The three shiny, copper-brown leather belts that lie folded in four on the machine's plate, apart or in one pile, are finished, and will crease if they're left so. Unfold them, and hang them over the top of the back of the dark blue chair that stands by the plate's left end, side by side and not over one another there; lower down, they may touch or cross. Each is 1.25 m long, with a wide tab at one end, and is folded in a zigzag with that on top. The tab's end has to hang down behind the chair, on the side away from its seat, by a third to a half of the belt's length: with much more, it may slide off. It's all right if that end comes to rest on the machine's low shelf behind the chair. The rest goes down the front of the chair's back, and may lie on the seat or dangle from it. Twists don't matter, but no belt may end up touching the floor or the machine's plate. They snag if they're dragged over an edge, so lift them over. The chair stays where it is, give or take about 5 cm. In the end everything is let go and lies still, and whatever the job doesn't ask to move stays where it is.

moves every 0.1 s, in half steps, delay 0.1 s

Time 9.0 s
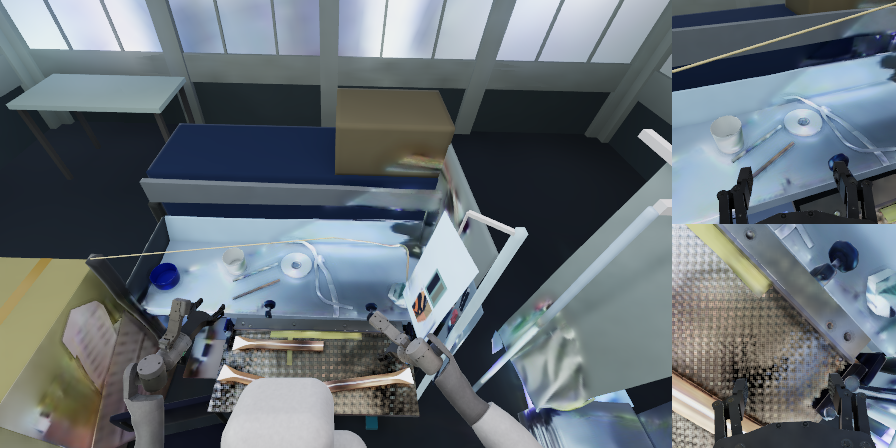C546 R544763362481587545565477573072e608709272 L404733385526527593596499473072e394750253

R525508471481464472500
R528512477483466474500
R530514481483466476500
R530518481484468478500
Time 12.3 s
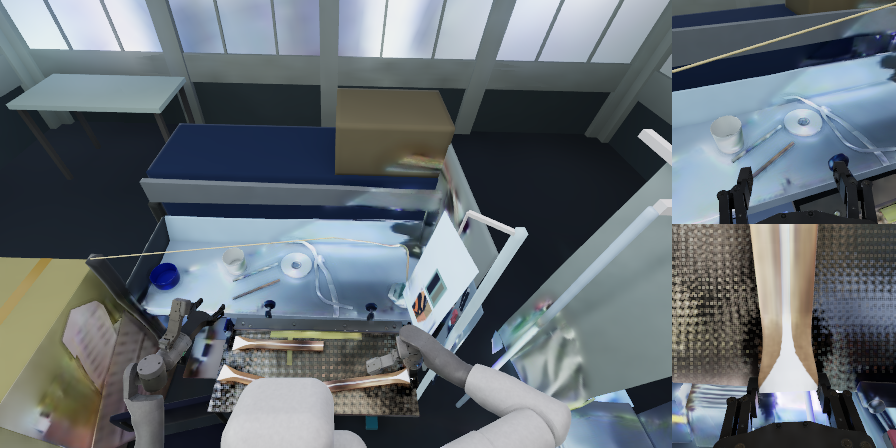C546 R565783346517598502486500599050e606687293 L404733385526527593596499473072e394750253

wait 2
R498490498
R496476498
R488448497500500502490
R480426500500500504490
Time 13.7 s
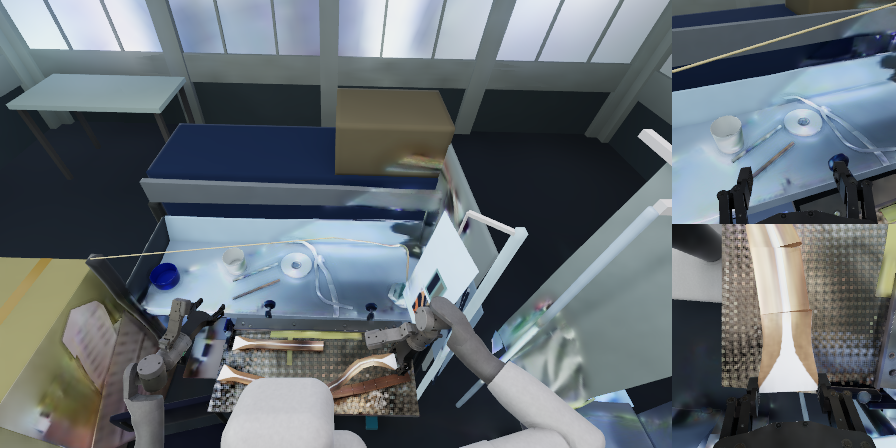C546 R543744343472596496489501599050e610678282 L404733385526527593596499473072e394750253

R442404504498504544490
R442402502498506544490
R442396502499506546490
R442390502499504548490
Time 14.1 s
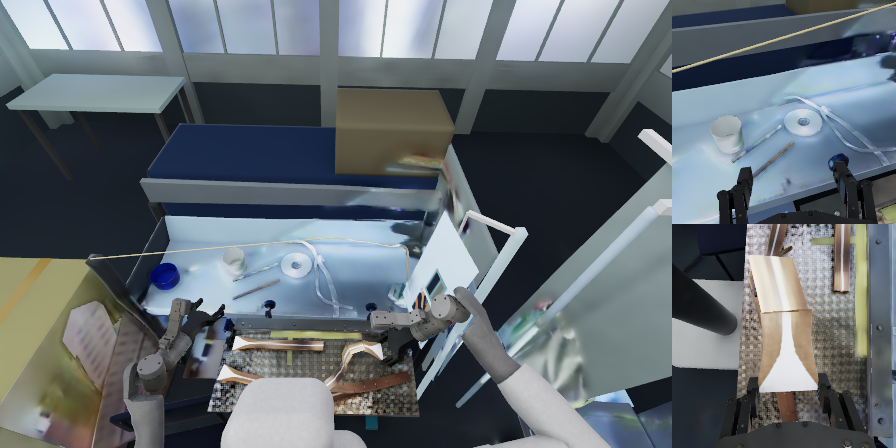C546 R530724342441581495492501600050e611678279 L404733385526527593596499473072e394750253

R452378503500504544490 L510492495502504498500
R462370504500504542490 L521486490504508496500
R473362507502504540490 L540472480509516493500
R481362508502504536490 L554462473513522489500
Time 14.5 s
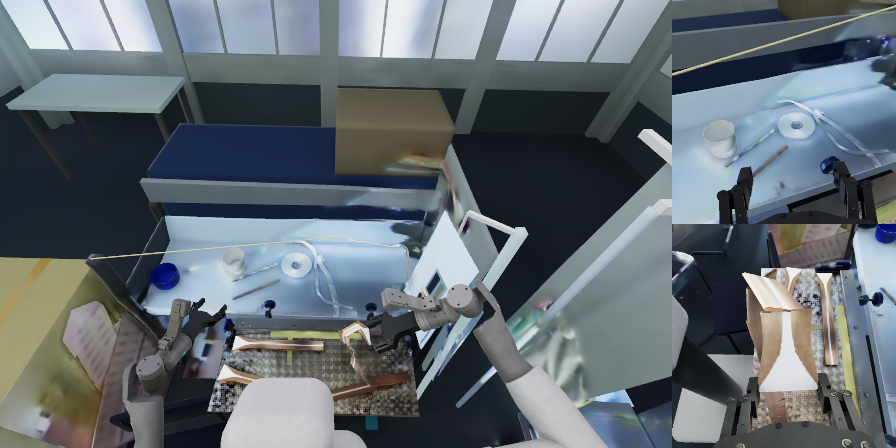C546 R519698342418557495494501600050e611678277 L407730384531524592595497469072e394750253

R481358508501504534490 L571450465517528484500
R480358506501504534490 L586440457520532482500
R480358504501504534490 L594434452522536480500
R480360504501502534490 L596434450520538480500
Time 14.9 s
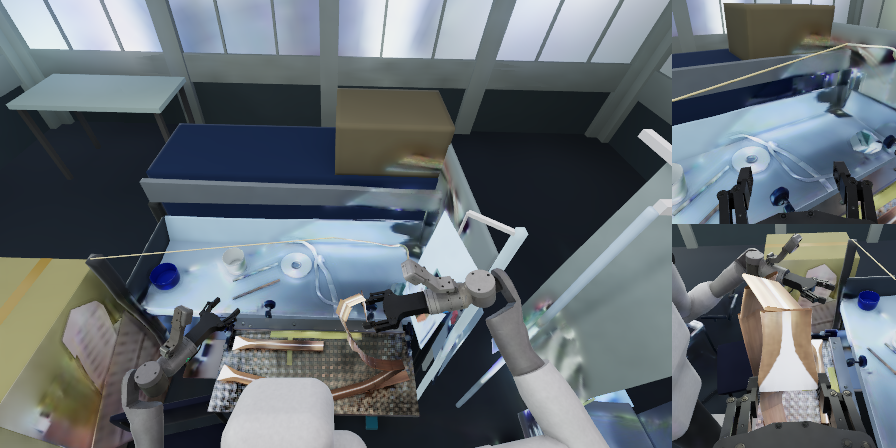C546 R515668343406533497497501600050e611676279 L424719376553507584585492448072e396750250

R480360504503502534490 L598436452520538480500
R480360504501504534490e493498529 L598432452522538480500
R480360502501502534490e491500533 L596432454522536480500
R480362500502502536490 L596432454522536480500
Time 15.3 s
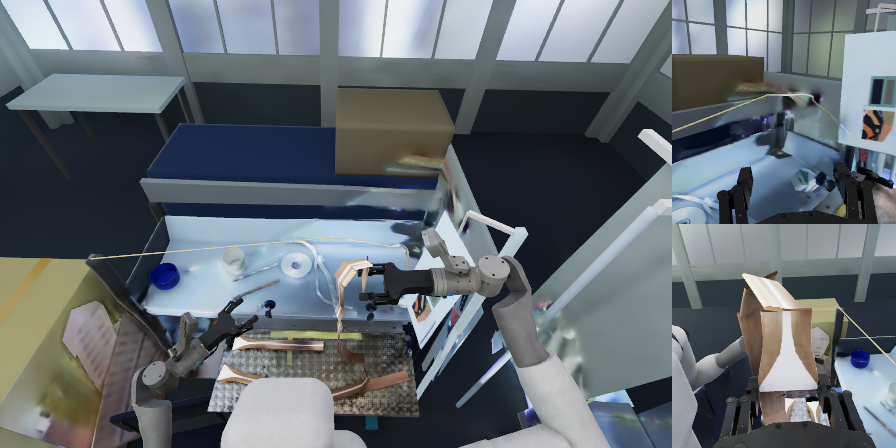C546 R511639344400508499499500600050e609674283 L444705366574486566565491425072e398752252

R480368502499502534490 L596434452522536482500e508510537
R482370500501502532490 L592436455520536482500e509510545
R484390500503502526490 L578446460517532484500
R485408495502500522490e485494534 L567452467515526486500
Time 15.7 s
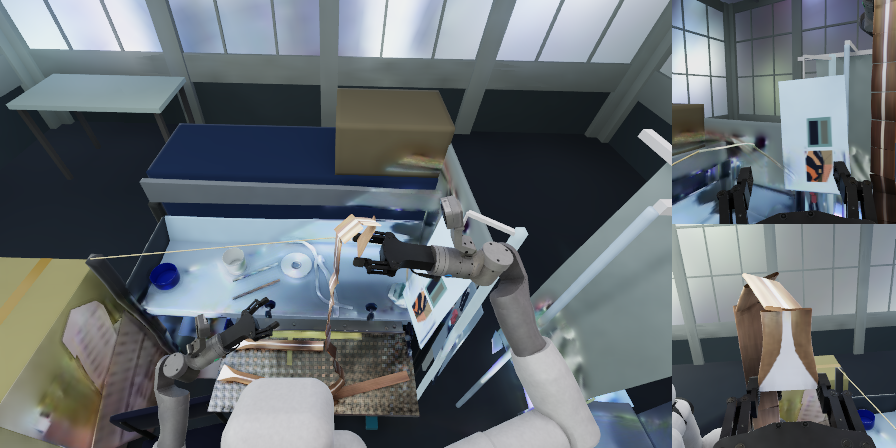C546 R507612345401483502501501600050e607672289 L463692356585467542543496410072e401754259

R490436497502500516490e489500527 L546468477511518489500
R496458496501500512490 L531478485507514493500
R500480498 L516490494504506498500
R500492496 L504496498
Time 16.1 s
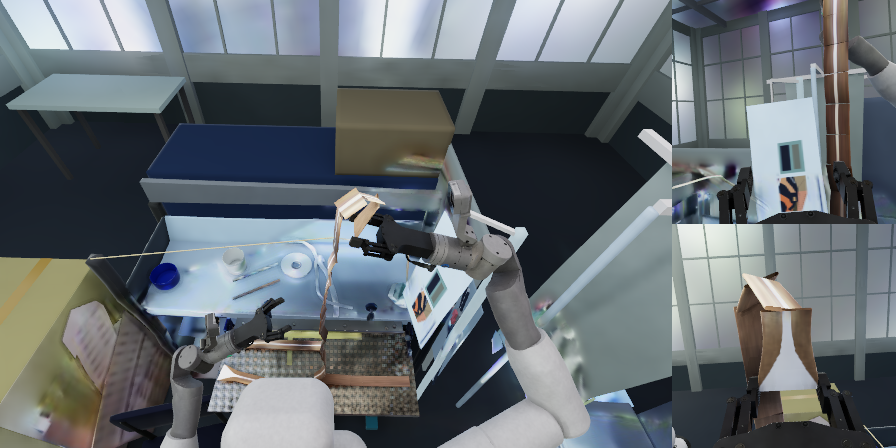C546 R505601345404473502502501600050e605671294 L471686352587460529532500405072e403755265

R500496498 L500498500
R500496498
R500496496
R500498496
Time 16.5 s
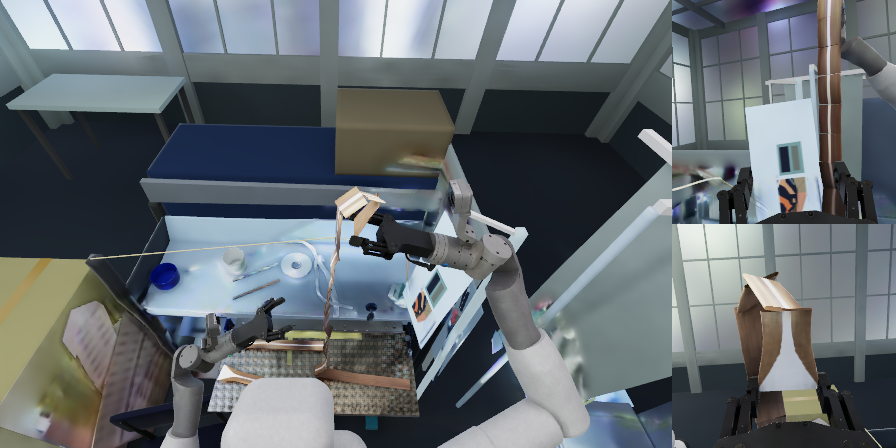C546 R505600345404472502502501600050e605671294 L471686352587459529532500405072e403755265

hold
hold
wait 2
L504486498500502498500
L506472495500504496500
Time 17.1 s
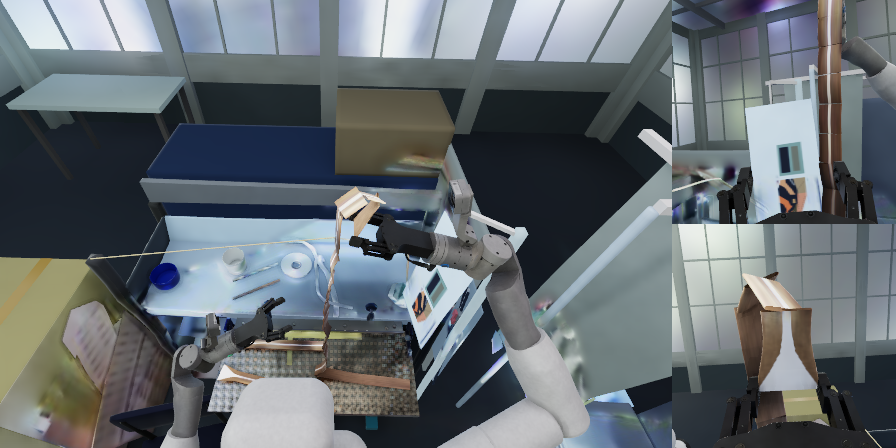C546 R505600344404472502502500600050e605671294 L471685352587459529532500405072e404755266

L513446489502510496500
L519424486502514496500
L524400480503516494500
L526386477505516491500
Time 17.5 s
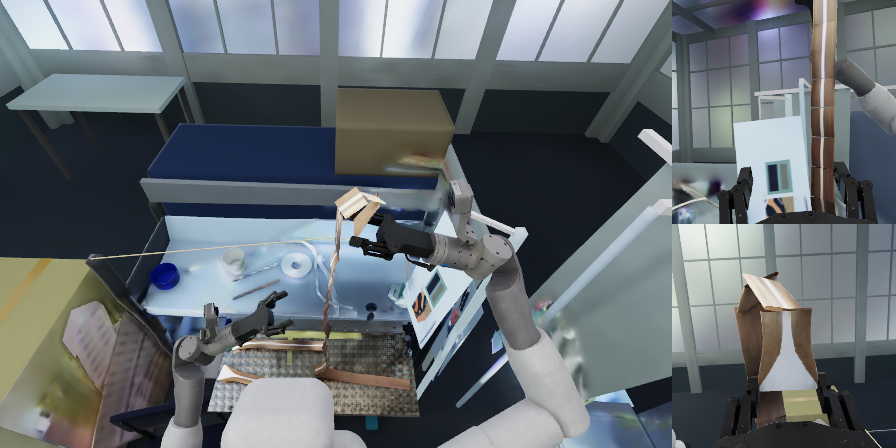C546 R505600344404472502502500600050e605671294 L474673350587456523524498403072e405755276

L528382475505518491500
L526384477505518491500
L524388480505516491500
L524392480503516492500
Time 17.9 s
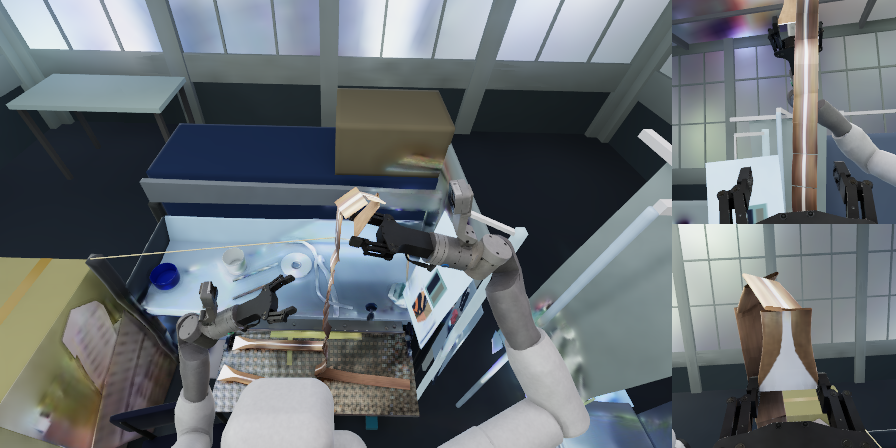C546 R505600344404472502502500600050e605671294 L479650345586450511512498401072e412750297

L530400481503514494500
L537406484503514494500
L549424487504510496500e512448561
L561444492502506498500e501454546
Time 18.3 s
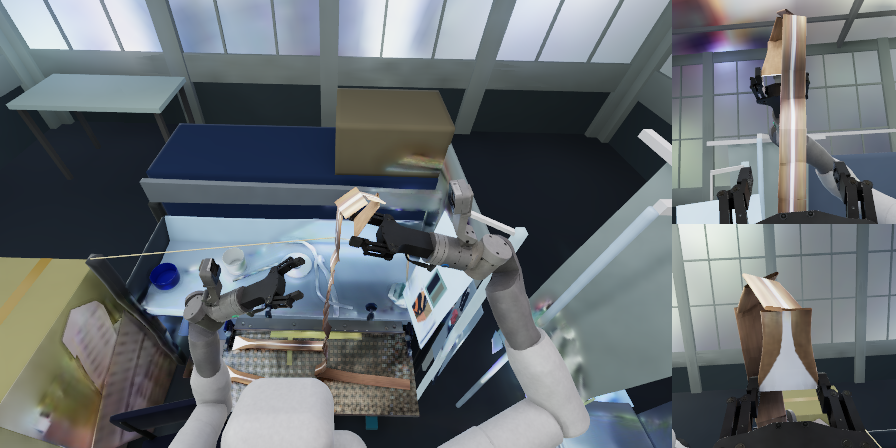C546 R505600344404472502502500600050e605671294 L486630342584446502502499400072e421740314

L564470496
L560482496
L548492497
L540498498e487488509
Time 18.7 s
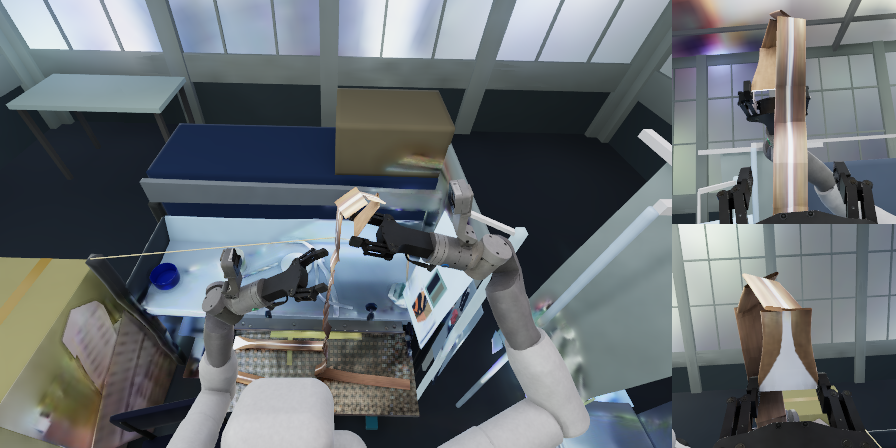C546 R505600344404472502502500600050e605671294 L498624341584445500500500400072e423734320

L522500502e477490506
L508506503
L500502504
hold
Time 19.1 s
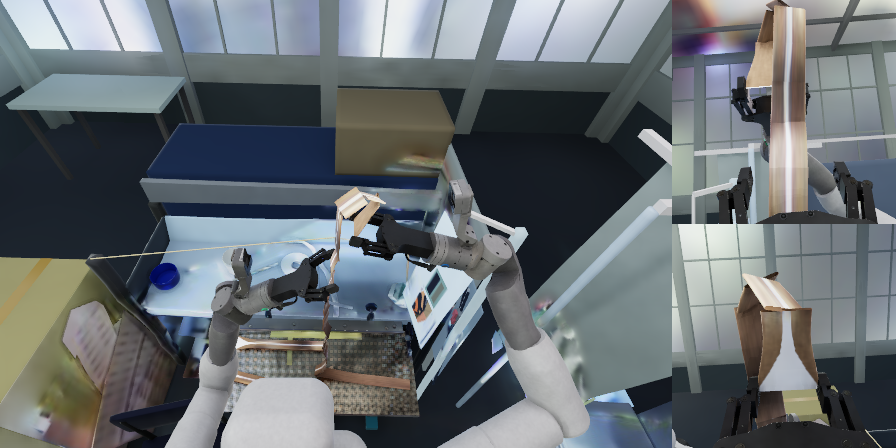C546 R505600344404472502502500600050e605671294 L502623341584445500500500400072e422733321

hold
hold
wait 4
L496500502500500500460
L492500505500500500460
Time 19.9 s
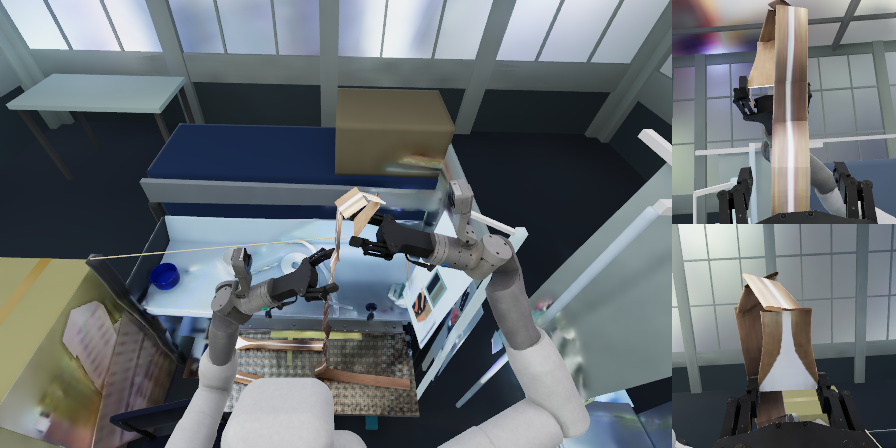C546 R505600344404472502502500600050e605671294 L501624341584446500500500400067e421732321

L494500505500500500460
L496500502500500500460e486498501
L498500502500500500468e488498501
L500500502500498500468
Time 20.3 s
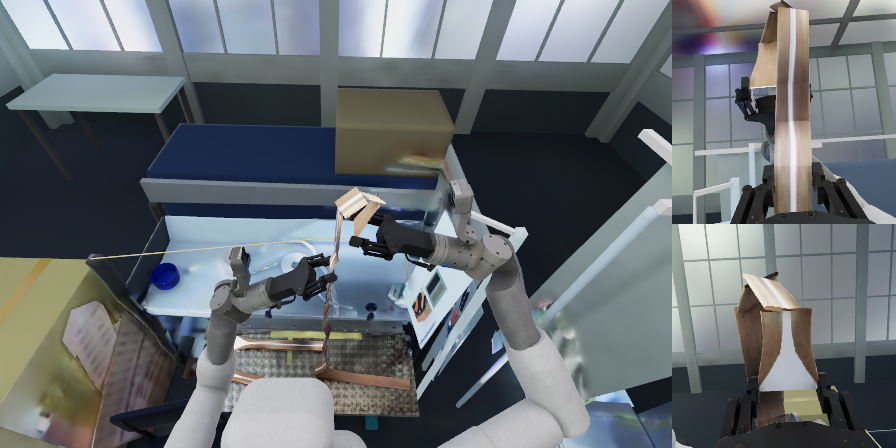C546 R505600344404472502502500600050e605671294 L501624341584445500500500400032e420732322

R504502502500500498490 L492492503500498500468
R508504501500500496490 L482484506500498502490
R515506505499500492490 L461466510500498504490
R519508508501500490490 L447454513501498506490e467452527
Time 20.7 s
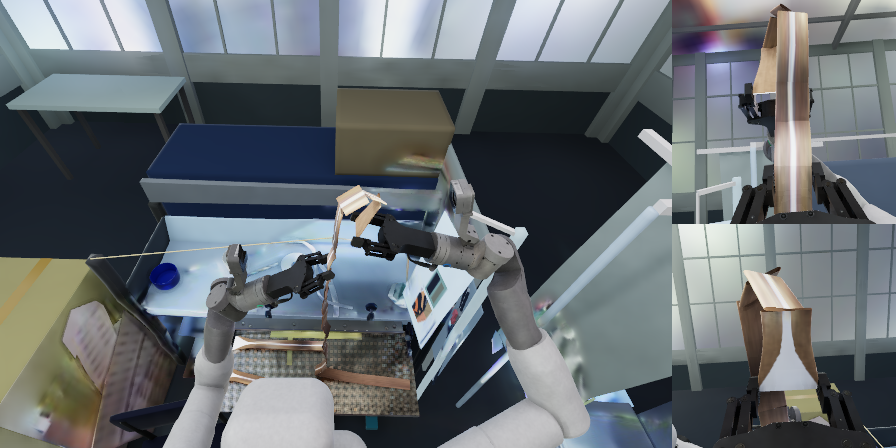C546 R506600345403474502502500600050e605671294 L498622342585447500500499400032e418729323

R525510512501500488490 L429438517501496508490e453434533
R529514511499500486490 L420428520501496510490
R531512513499500486490 L412420521503494510490
R531512513499500486490 L412420521503494510490
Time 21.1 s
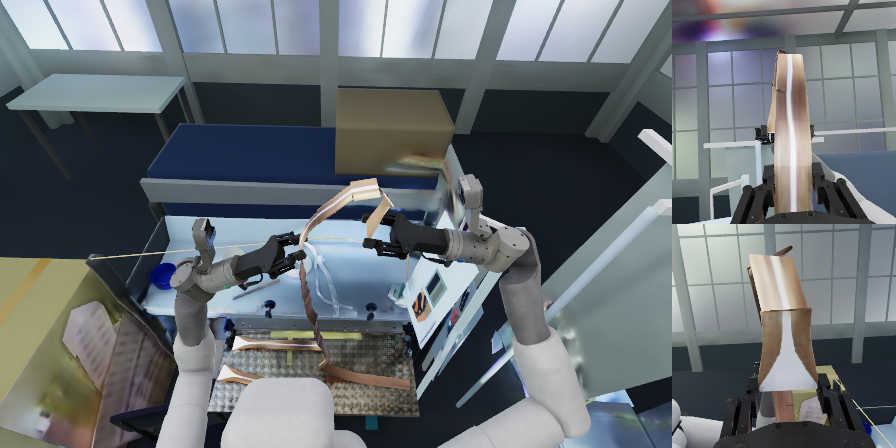C546 R512603346401483501501500600050e604669294 L485610346588453501501499400032e410717328

R525510512499500488490 L423430516503496508490e422414500
R523506508499500490490 L433440515500496504490e420424488
R519502504 L454462519498494504490
R514498503500500498490 L469474513
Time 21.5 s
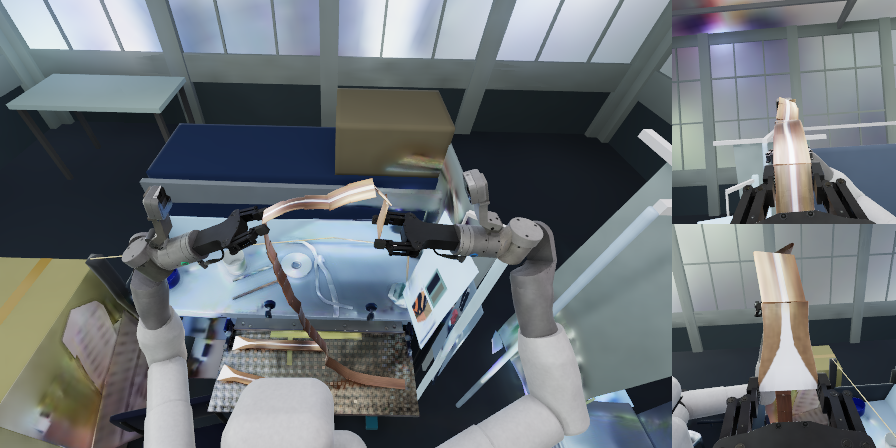C546 R516606348400492502501500600050e603667294 L471598348591458502503500400032e397701329

R506500501 L483486508e473476489
L492494505e477486490
L499500506
L498498504
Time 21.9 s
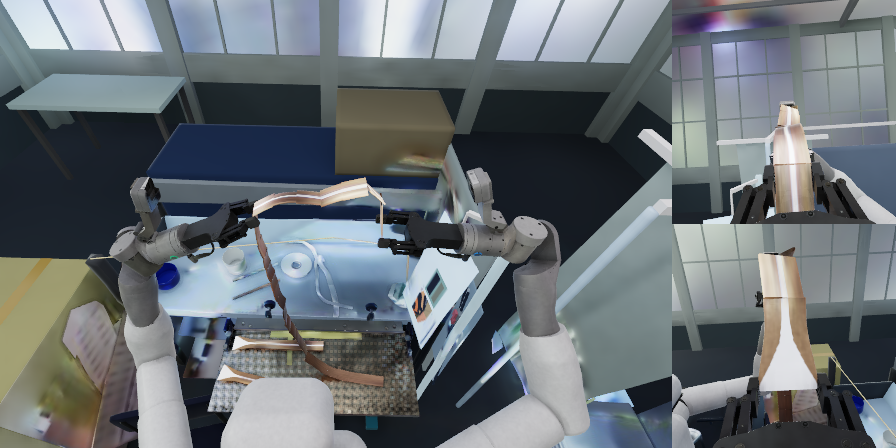C546 R518606349400493502502500600050e603667294 L468596349591459503503500400032e393697328

L496498504
L496498504
L498498504
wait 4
R500500500500500500523
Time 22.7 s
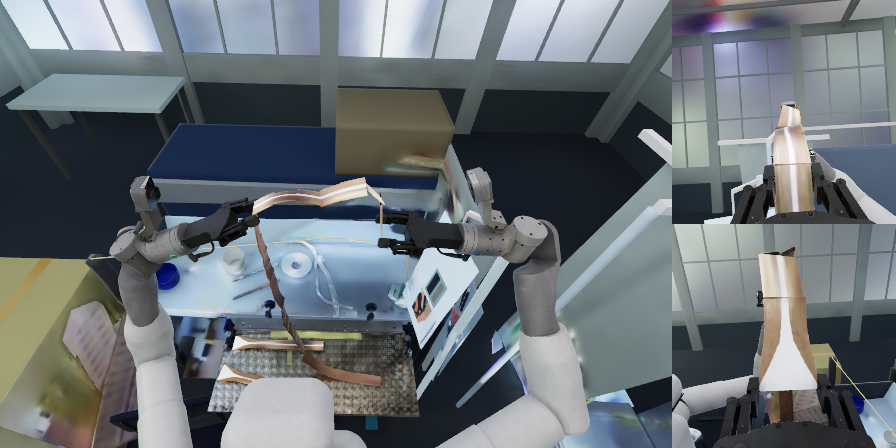C546 R518606349400493502502500600050e603667294 L468595350591459503504499400032e393697328

R500500500500500500523
R500500500500500498519
L501500494
L501500494
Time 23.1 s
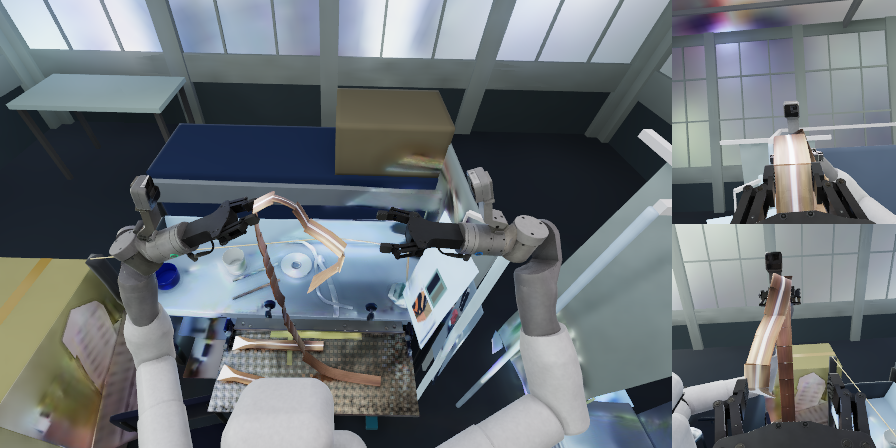C546 R518605348400493501501500600071e603667294 L468595350591458504504499400032e393697328

L502500496
hold
L494488499502498498490
L488476499504496496490
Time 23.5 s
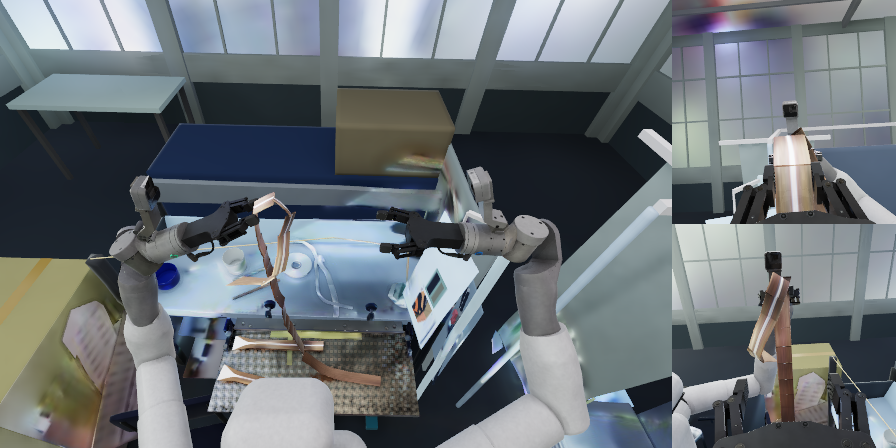C546 R518605348400493501501500600071e603666295 L468595350591458504504499400032e393697328

L474448505503490488490e485480493
L464428506504486481490e485474493
R494510499 L452408507506480475490
R486522499 L444390508507478469490
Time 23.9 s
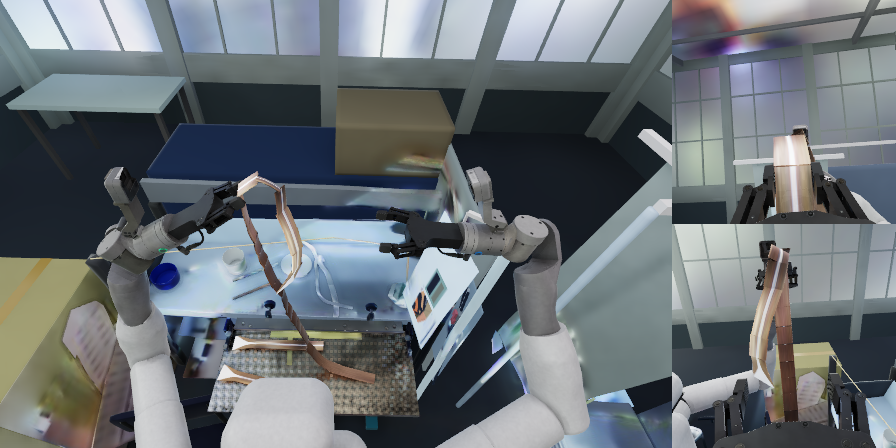C546 R518606348400494501501500600071e603667294 L462583351585449510513501401032e391692328

R472544499502500498500 L440376502509476467490
R460560498 L438370504509476467490
R447576497500500496500 L431374491511478467490
R441588496497500494500 L424382483509478467490
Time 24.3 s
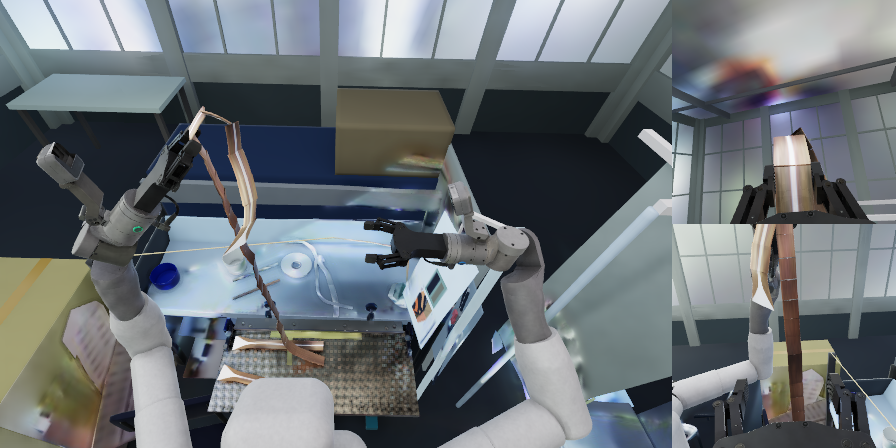C546 R511615348400495502502499600071e605670293 L449558353568430521531502405032e394683329

R439594494497498494500 L411416451506488475490
R439594494499498494500e504534504 L400448422504496483490
R439596496497498494500e501534508 L392478406505498489490e479492486
R439592494498498496500 L397496398505502493490e474498484
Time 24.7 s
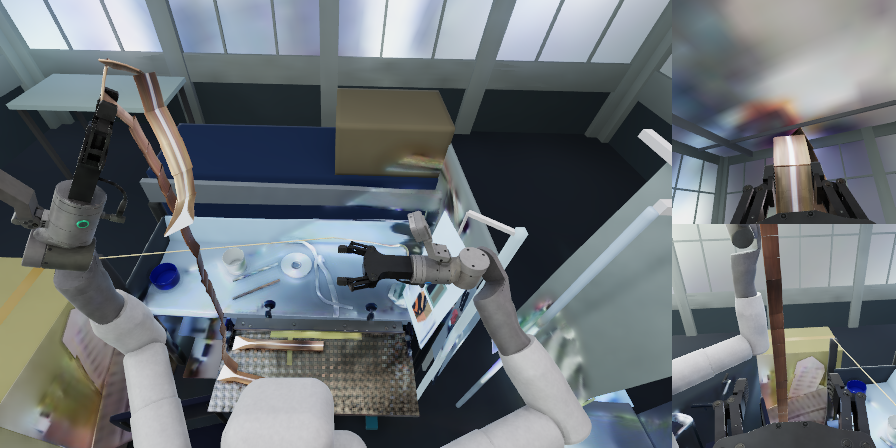C546 R498633348400499502502499600071e606675292 L430543342554419523538499408032e393676328

R440596498499498494500 L395500396503504494490
R442598500499498492500 L393502398504502496490
R446598503497498490500 L393506398504502496490
R448598503497498490500 L392508402503502494490
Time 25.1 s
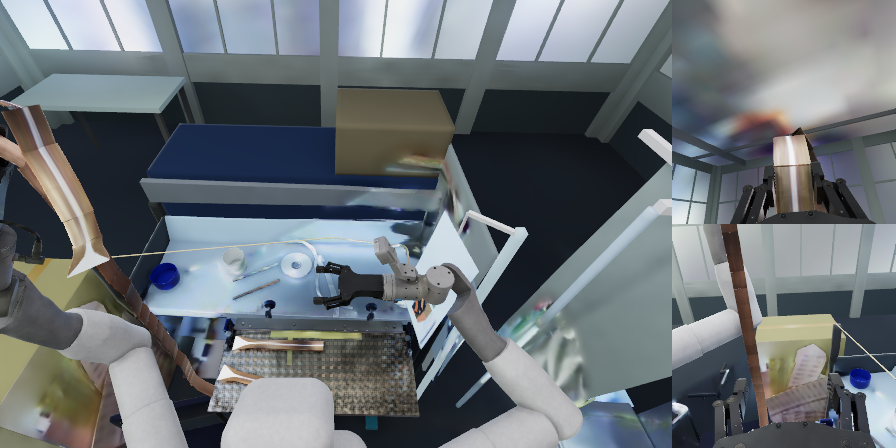C546 R487653349400504502502499600071e606680294 L410544321552417520535500406032e386676323

R450600507499500488500 L392536420503502494490
R453602509499498488500e483532532 L391562436
R455600511499498488500e479534536 L401592472500496496490e452586461
R457598514497498488500 L411610491499496494490e464608463
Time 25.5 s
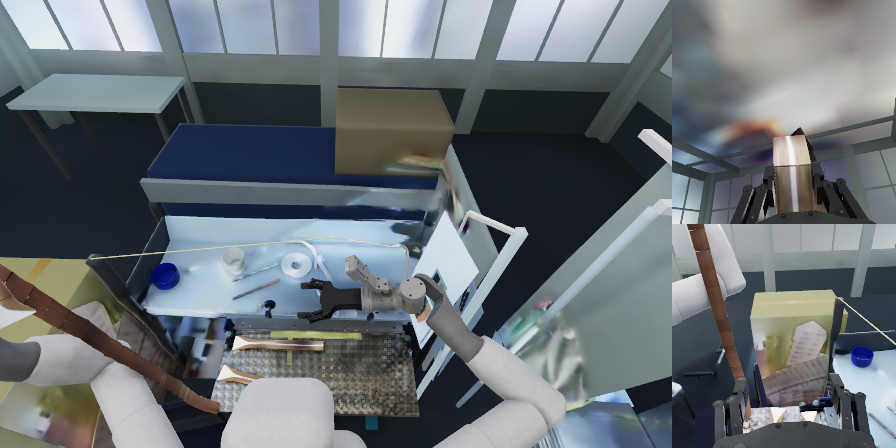C546 R477673351401513502502499600071e603684300 L388553305550415517533501406032e377682316

R461600516497498486500 L424622506498492496490
R464602522498500484500 L428624503498490498490
R466600521498500484500 L446630499498480498490e507608473
R466600521498500484500 L459636496498470498490e515612472
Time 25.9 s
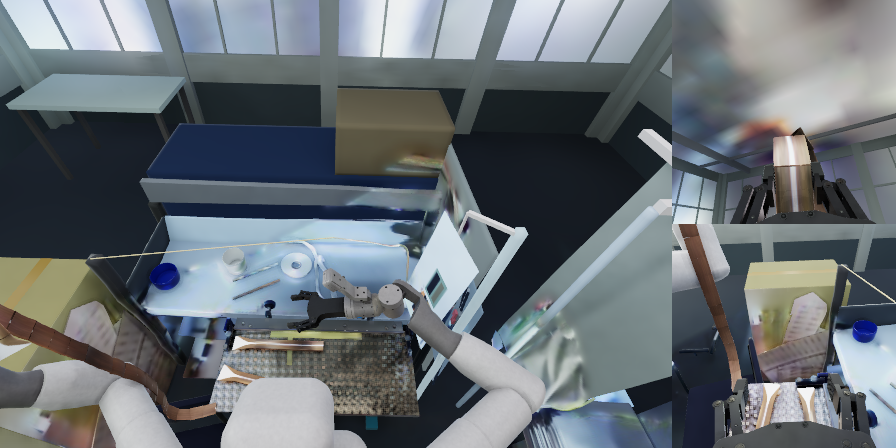C546 R469694355403524502502499600071e598688307 L373578304548414520540501408032e374702311

R466602521498500484500e467538535 L480644500496458500490
R466600521498500484500e463540534 L488644497496452500490
R468586519497500488500 L497644492496450502490e546640419
R474576517497500488500 L498646496494450503490e567628425
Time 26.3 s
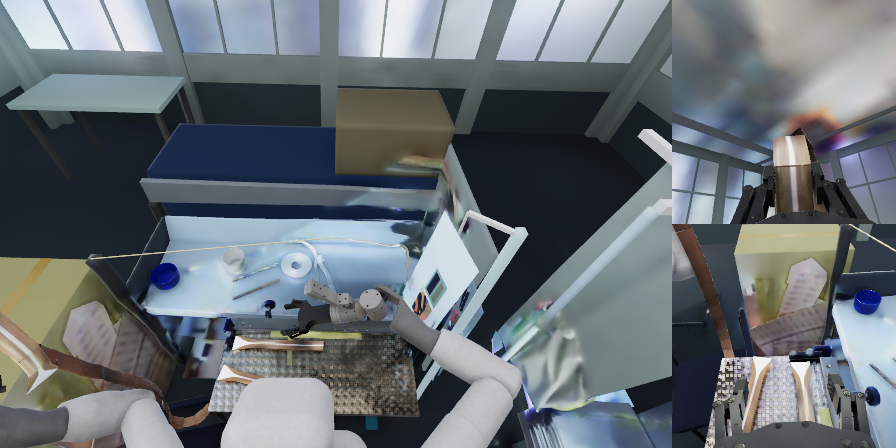C546 R462715360407536502502499600071e591694314 L369606302540415534566501425032e381726303

R481554512497500492500 L496646496492450501490
R487536507499500494500 L495644492492452501490
R494518505 L495638486478456504490e587594367
R498506500 L491638489462460504490e575576326
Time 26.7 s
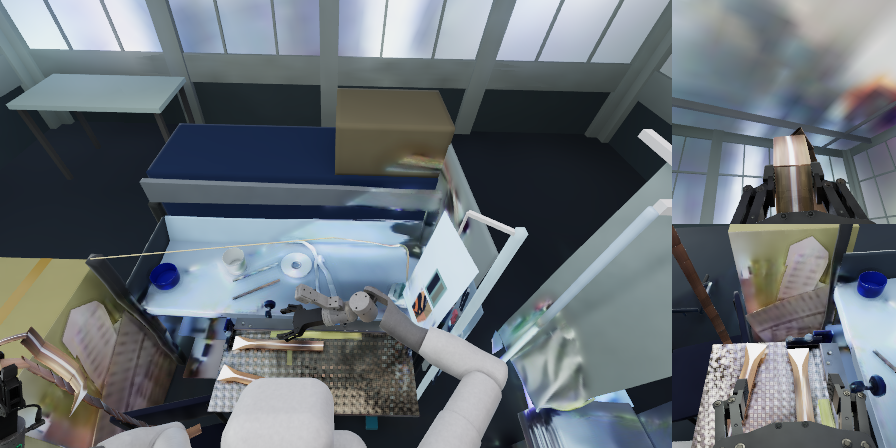C546 R459725362409541501501500600071e587696318 L368636300527417550588500452032e396747288

L485622491444468504490
L483602488438478502490
L482592482436480504490e522478313
L480594482436480504490e537458309
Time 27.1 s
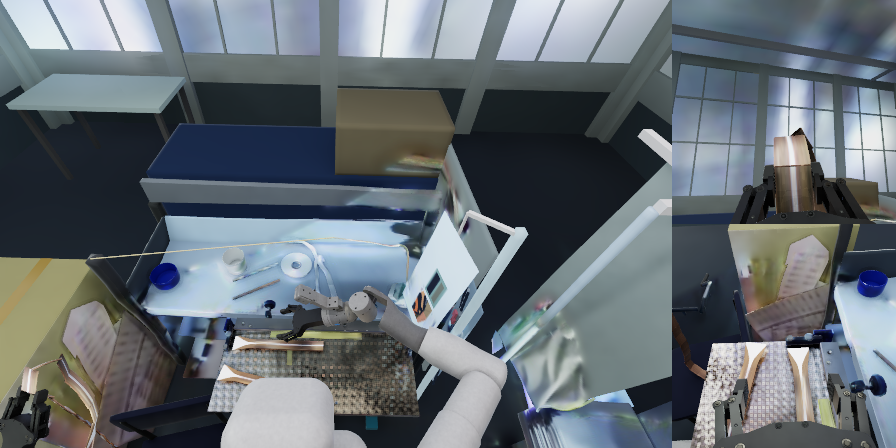C546 R459725362409541501501500600071e587696318 L366659297517443580596490473032e406754254

L480596484434480505490
L480594482436480502490
L482592478438480502490e553414366
L484592478438482504490e560402375
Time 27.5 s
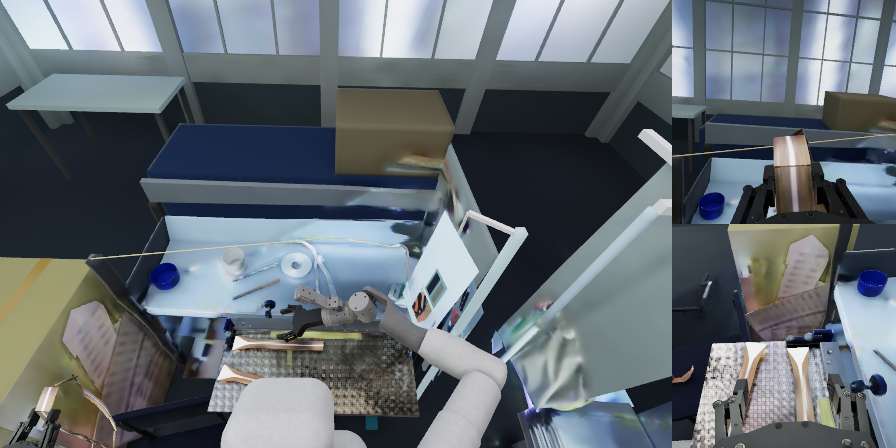C546 R459725362409541501502500600071e587696318 L362678294505484599599486493032e413743223

L484596479434482503490
L488594479436482502490
L490592477438482504490e546398433
L488592477438482504490e542390440
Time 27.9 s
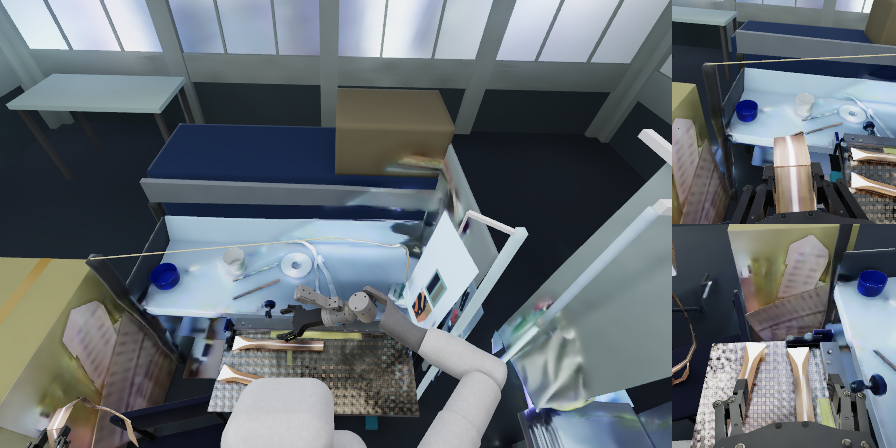C546 R459725362409541501502500600071e587696318 L358697289491529595599490512032e421725204

L492596517446498505490
L498594559456516504490
L508570602482536502490
L514548625502548500490e380486524
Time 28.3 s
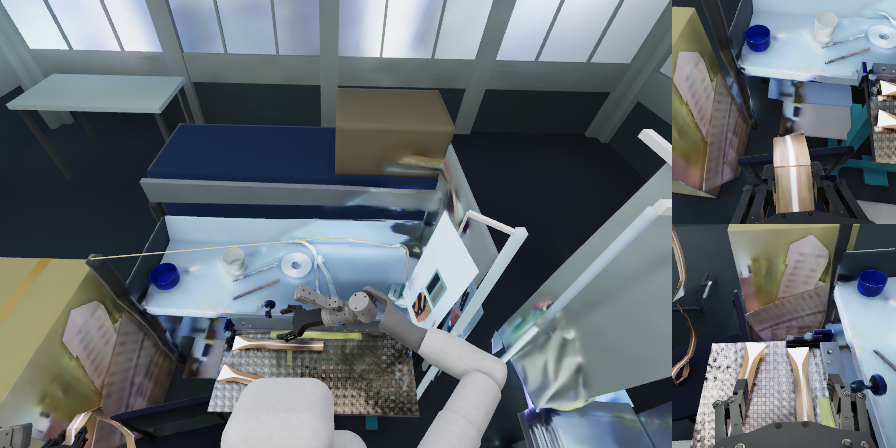C546 R459725362409541501502500600071e587696318 L356715296491558581599499512032e417711198

L511542632508550497490e371492541
L511544630508548497490
L516554621506542497490
L521566610502536498490
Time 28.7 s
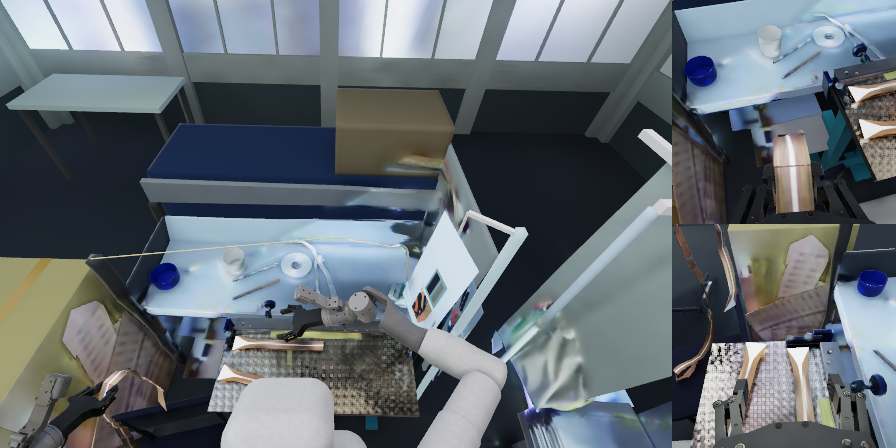C546 R459725362409541501502500600071e587696318 L359724322519554582597500477032e392710207

L530586583496524500490
L536600561490512503490
L540594538488504501490
L539582526490500501490
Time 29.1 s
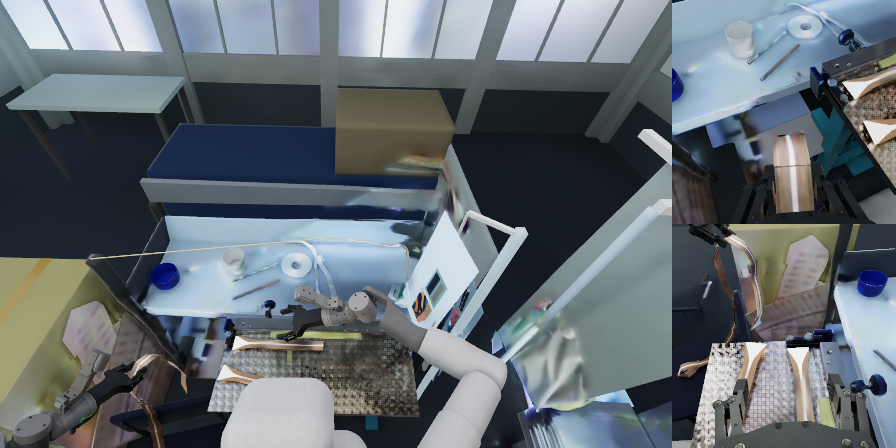C546 R459725362409541501502500600071e587696318 L364742338529557577593501464032e380711216

L528558517492500503490
L521538512494502501490
L511518505
L504508500
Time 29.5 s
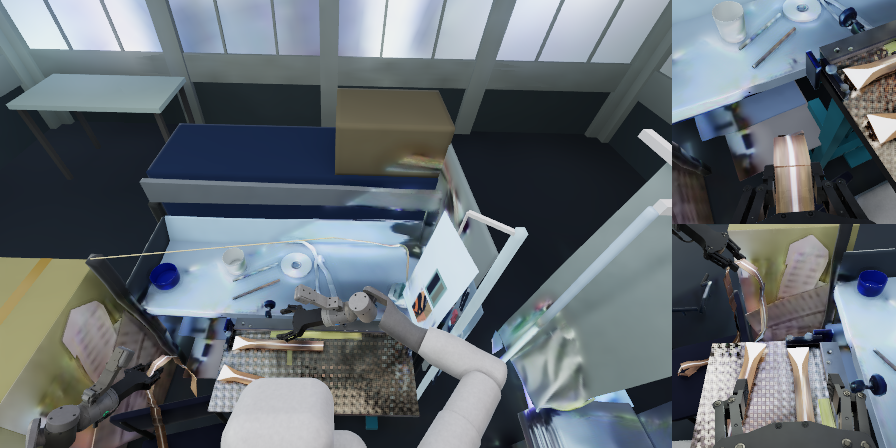C546 R459725362409541501502500600071e587696318 L369752342529561574593500464032e379712218

hold
hold
hold
R492510501 L501510510498494500490
